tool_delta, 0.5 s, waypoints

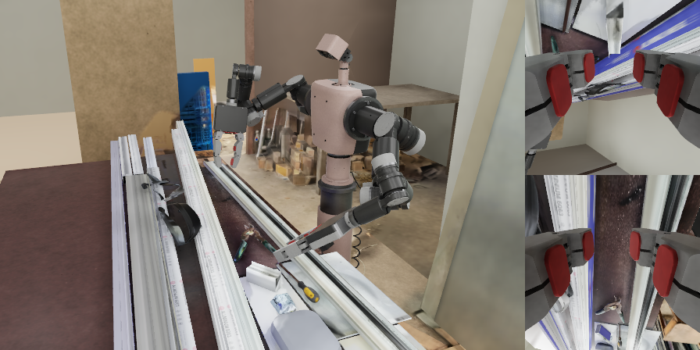R -162 684 1993, -10 97 -22, 93 17 33, 55. L 68 716 1281, -63 62 47, -60 -1 -80, 57. Camera 866, 0 34 94, 100 0 0

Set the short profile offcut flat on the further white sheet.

done
